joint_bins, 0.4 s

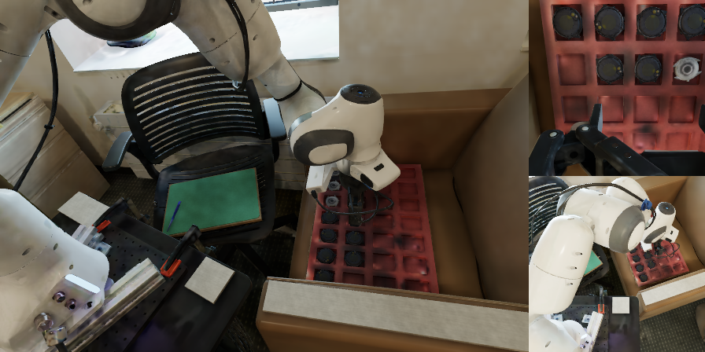R joints -29 59 -8 -100 19 156 20, 488 -385 -112, 0 0 -100, 95 31 0, 88. Camera 21 -546 545, 52 48 -71, 52 -83 -19

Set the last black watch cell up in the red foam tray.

done
